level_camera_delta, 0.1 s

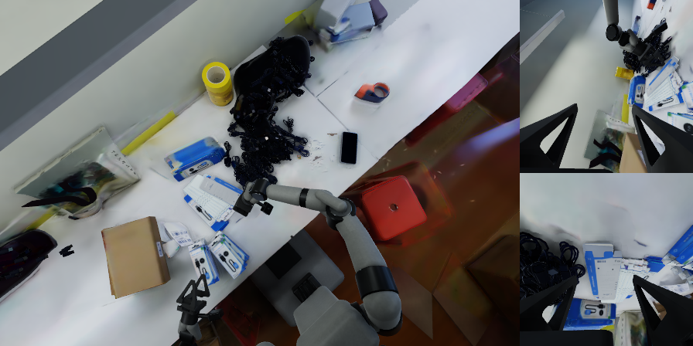R -65 1218 70, -26 97 -1, -45 -13 -88, 89. L -208 996 -218, 19 -5 98, 20 98 1, 84. Camera 1295, 0 99 15, 100 0 0

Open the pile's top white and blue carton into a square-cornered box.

R496510500500500501500 L500500500500500500499
